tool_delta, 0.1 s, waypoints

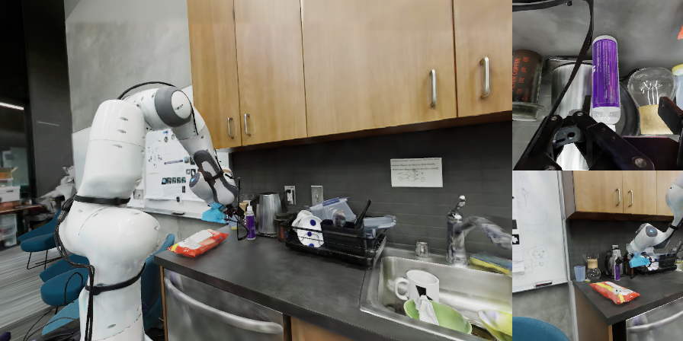R -111 251 1053, 43 63 64, -82 -1 57, 77. Camera 524, 0 2 100, 100 6 0

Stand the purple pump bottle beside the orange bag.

R481492498503493501499
